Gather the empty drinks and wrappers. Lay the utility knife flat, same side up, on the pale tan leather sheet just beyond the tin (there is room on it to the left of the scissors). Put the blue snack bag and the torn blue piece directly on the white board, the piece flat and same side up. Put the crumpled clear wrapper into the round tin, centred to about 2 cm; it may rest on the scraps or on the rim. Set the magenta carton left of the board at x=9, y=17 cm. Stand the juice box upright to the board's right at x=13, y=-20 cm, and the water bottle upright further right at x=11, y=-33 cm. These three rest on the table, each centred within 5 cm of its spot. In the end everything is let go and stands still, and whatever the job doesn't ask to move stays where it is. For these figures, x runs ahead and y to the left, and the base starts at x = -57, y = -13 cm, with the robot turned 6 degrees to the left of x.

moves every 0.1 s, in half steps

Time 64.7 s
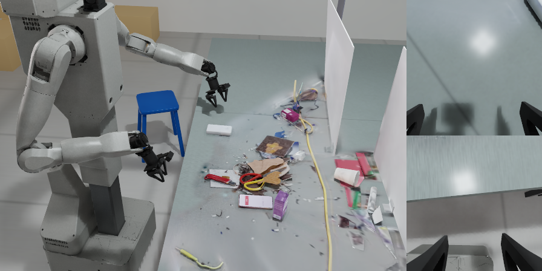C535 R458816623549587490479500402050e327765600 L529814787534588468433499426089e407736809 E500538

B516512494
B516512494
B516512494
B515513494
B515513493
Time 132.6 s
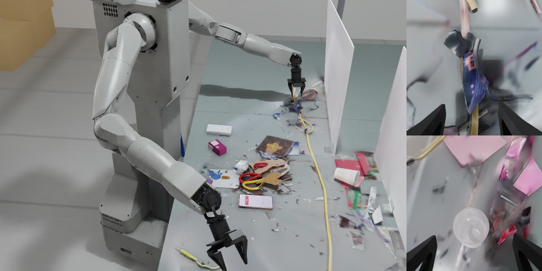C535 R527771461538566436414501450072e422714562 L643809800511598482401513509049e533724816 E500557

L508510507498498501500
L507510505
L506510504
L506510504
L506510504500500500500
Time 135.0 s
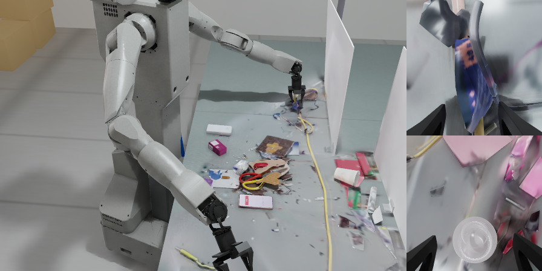C535 R531779456538567436414501449072e434717565 L645823804510598481402513514049e540728802 E500557

R509514487 L504520498
R511510495500500500460 L502514499500500500460
R510506502500500500460 L502508495500500500460
R505504502500500500461 L503502496500500500465
R501504502500500500482 L503500496500500500485
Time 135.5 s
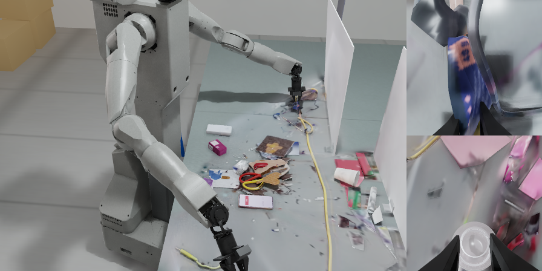C535 R532780455537567436413500450028e438717565 L645825804510598481402513514015e541728800 E500557

R503502501500500500491 L501500497500500500486
R501504502500500500491 L501502497499500498486
R501504502500500500491
R501496502 L502490504
R501486502 L503480505
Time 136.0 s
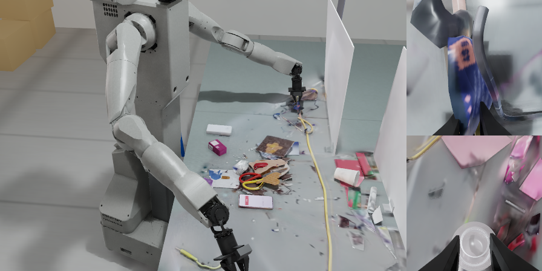C535 R533779455538567436414500449028e438717565 L646824803510598480402513514015e541728801 E500557

R500476500 L510454506
R494468496 L516432514
R489468492 L517428516
R490480494 L512454516
R491470495 L511442513
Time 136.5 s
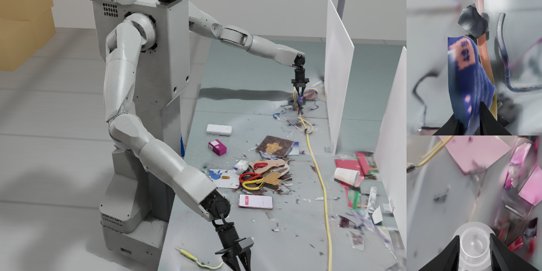C535 R533772455538566436414501449028e435715564 L649811804511598481402514514015e540724808 E500557

R495448498 L513416509
R496458497 L517434503
R491480491e493502499 L516464514
R491502495 L503494510
R495512503 L496506500
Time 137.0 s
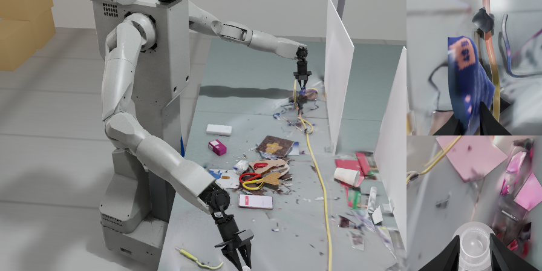C535 R533764454539566435414501450028e433713562 L651800805511597481402514514015e540720811 E500557

R498516505 L496508500
R497512504 L497506499
R499504503
R497502499
R497502499
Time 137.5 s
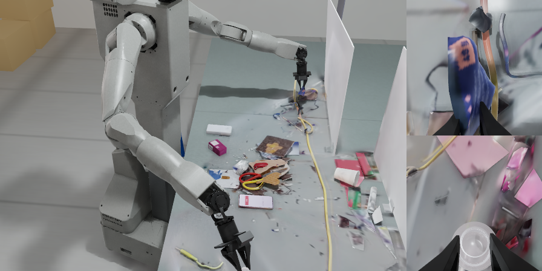C535 R533766455538567436414500450028e431714563 L651801805511598481402514514015e539721812 E500557

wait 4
R491504527500496500490 L486502476
R481502556500492500490 L470502452
R470508570499488503490 L455506440
R459512567499490503490 L451508450
R463508560498490501490 L457504452501502502490
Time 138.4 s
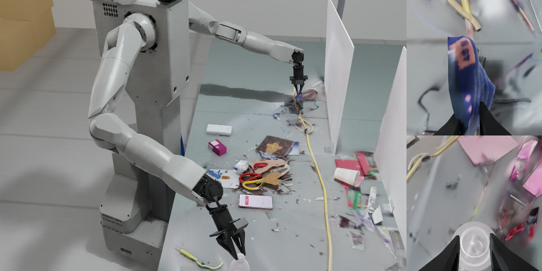C535 R529766470543567439418501443028e417713562 L642802792510597480402513513014e532722818 E500557

R466504563498490501490 L460502450
R468504567499490503490 L460502446
R470504566499490503490 L460500446502502499490
R469504564498490501490e436480502 L458502445
R470502566498490501490e438476501 L459502444
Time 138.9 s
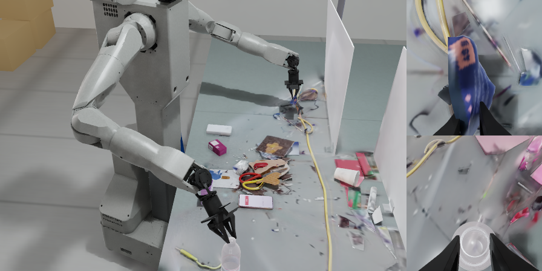C535 R524765486548566442423501437028e401707561 L633801778510598480402513514014e527723822 E500557

R467508569500488500490 L460502446500504500490
R467512574501488502490 L462502445
R466510568499490503490 L461500443
R469504564499490503490 L461500443
R472502567498488501490 L460504440
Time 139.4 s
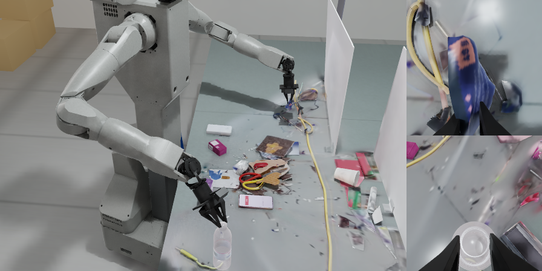C535 R518766504553567447429501429028e390696561 L624800764510597480402513515014e524724823 E500557

R472502565498488501490 L460506440
R472504565499490503490 L459506438
R472502565501490502490 L455506435
R471502568500490500490 L458506436500504500490
R470502566498488501490 L460504437
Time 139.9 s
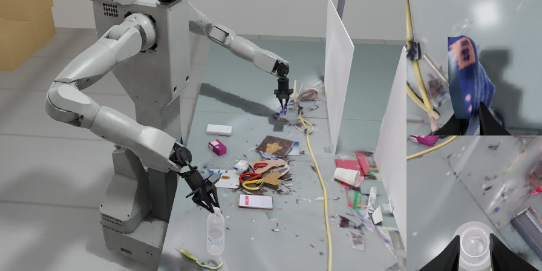C535 R512765520558566452436500424028e384682559 L614800749510598481402513516014e522727822 E500557

R472504567499488503490 L460504437
R473502569501488502490 L460502435
R474500566500490500490 L460504437
R474502566500490500490 L460504435
R475502568500490500490 L459502433
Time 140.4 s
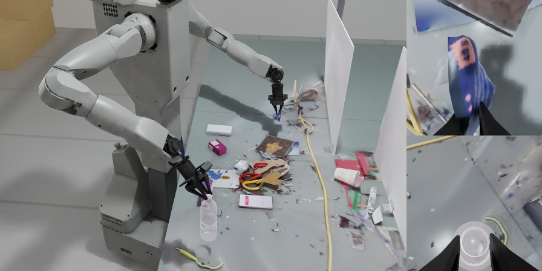C535 R506765537562566458443501418028e382670558 L603801735510598481402513516014e520732819 E500557

R474502566498490501490 L461500434
R474500566498488501490 L465498433498504501490
R475500568500488500490e505458497 L465498433
R474500566500490500490 L466498434
R472506569499490503490 L463496433e492536466
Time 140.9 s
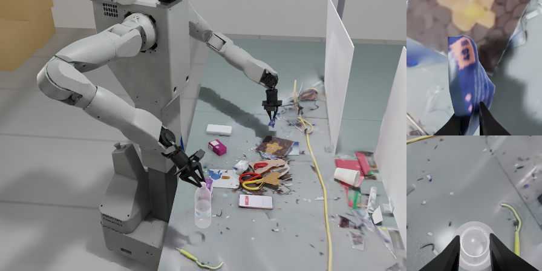C535 R500765554565566463451500413028e382661558 L594801720509598481402513518014e520737814 E500557

R471508572499488503490 L460498432e491538462
R476504570500488500490 L460500431
R478508560500490500490 L460502431
R479514553500492500490 L462500432
R482516549502492499490 L467494432499502498490
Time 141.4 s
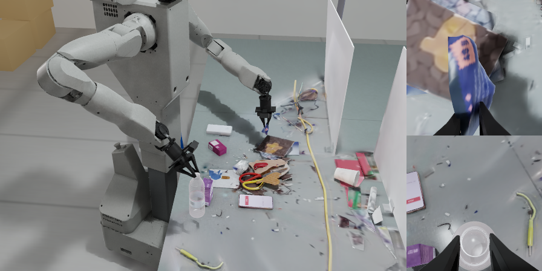C535 R495767569568567469459499409028e382659558 L583802705509598481402512518014e518744806 E500557

R485528534 L467494432e491538453
R494536519 L464496431e484542450
R496542511 L461498430
R496544506 L452502430496504502490
R499542503 L459500433
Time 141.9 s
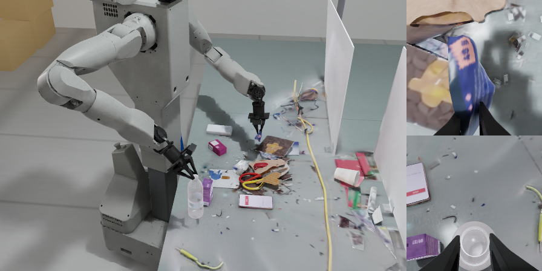C535 R494774573569566470460500408028e380666559 L573802690508598481403512520014e516751795 E500557

R500540500 L470494434e481538443
R500532500 L469492431e475544434
R499526503 L459498424
R499522503 L445508429
R499514503 L457504434e472534438
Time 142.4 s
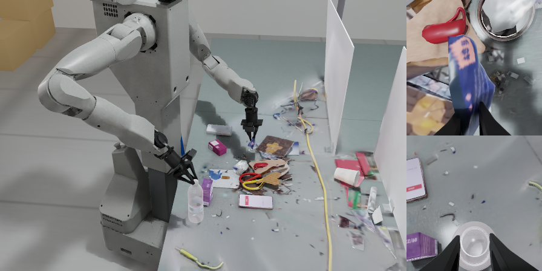C535 R494779573569566470460500408028e379673560 L563802676508598481403512520014e513757784 E500557

R498510501 L472496434499502498490e466536430
R500506500 L466500430
R500506500 L447510428
R500506500 L454510433e454532429
R498506501 L466506434e449532427
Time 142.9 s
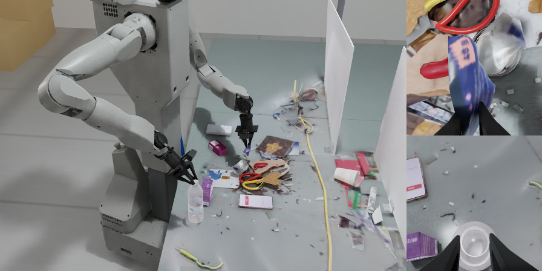C535 R494780573569566470460500408028e379674560 L557802662510598481403514521014e505764769 E500557

R497504499 L454508429
R497504499 L446514431
R499504498 L456512437e452520432
R497504499 L458512436498502501490
R497504499 L453516432
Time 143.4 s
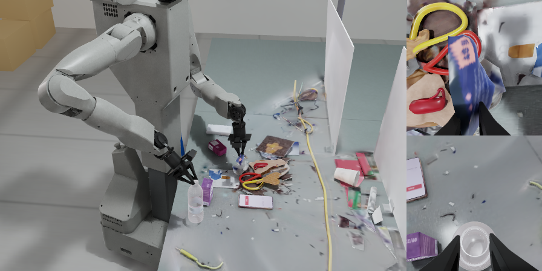C535 R494780573569566470460500408028e379674560 L545804645509598480403513521014e494768752 E500557

R497504499 L457516439e444512431
R500504500 L472526451e428512430
R498504501 L472540456
R498504501 L466560472500504504490
R498504501 L480556490e439504465
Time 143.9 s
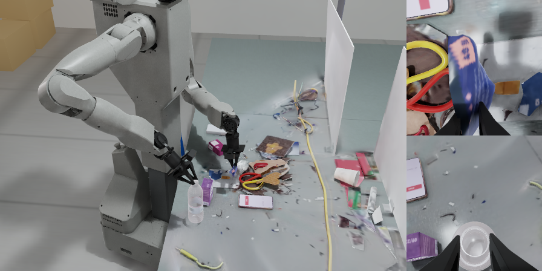C535 R494780573569566470460500408028e379674560 L539812636509597480404513523014e482769741 E500557

R500504500 L501542502e442504468
R500504500 L494534496
R500504500 L476530487
L495526494
L502522499e479500484
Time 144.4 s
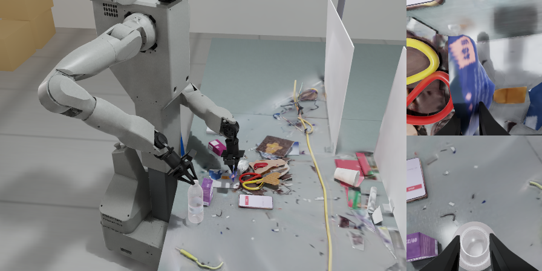C535 R494780573569566470460500408028e379674560 L539820636509598480403513522013e474770737 E500557

Re500504500 L500512500e495502494
R500504500 L493510495
L491514495
L507520505
Re500504500 L506514504e504502500
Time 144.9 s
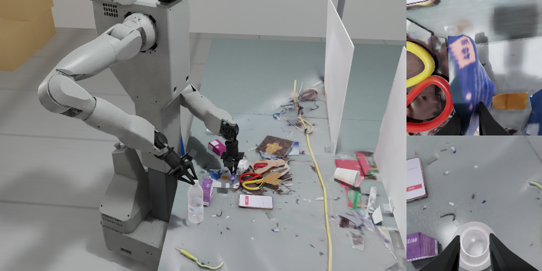C535 R494780573569566470460500408028e379674560 L538822636509598480403513522013e473769736 E500557

L502514499e498502496
R498504501 L503512501
L500508500
hold
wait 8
L500504500
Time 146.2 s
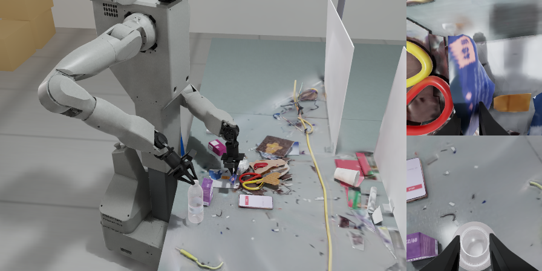C535 R494780573569566470460500408027e379674560 L539823636508598480403513522013e473769736 E500557

hold
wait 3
R500504500498500501537 L500502500500500500530
R500504500498500501537 L500504500500500500530
R503500501499500498527 L500504500500500500525
R511492499500500496506 L501502502500500500507
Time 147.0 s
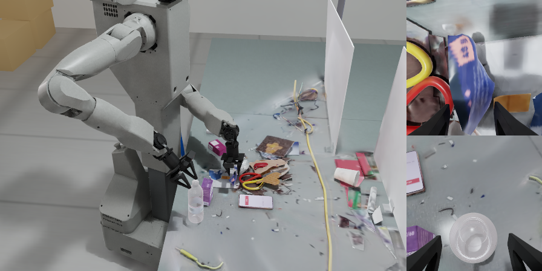C535 R492782574567568470460499408063e379674560 L539823636508598480403513523042e473769736 E500557

R508494498
R507496497
R504498498 L501504502
L501504502
R487478506 L500478500
R474456510 L500454500
